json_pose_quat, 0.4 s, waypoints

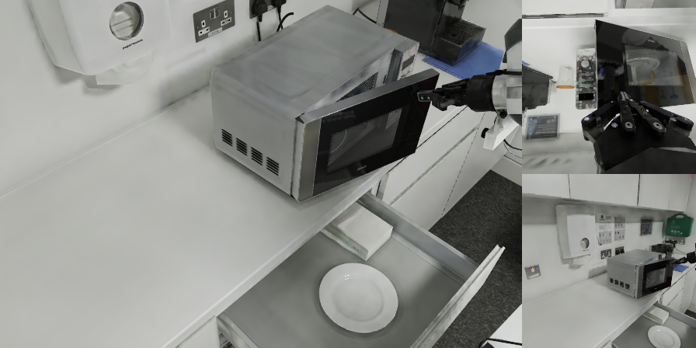R 550 -243 220, 87 13 -48, -12 99 5, 0. Camera 93 579 848, 55 -44 -71, -62 -78 0
{"arm": {"position": [0.550, -0.243, 0.220], "rotation": [0.507, -0.038, 0.859, 0.054], "gripper": 0.000}}

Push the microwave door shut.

{"arm": {"position": [0.618, -0.275, 0.210], "rotation": [0.529, -0.058, 0.845, 0.040]}}
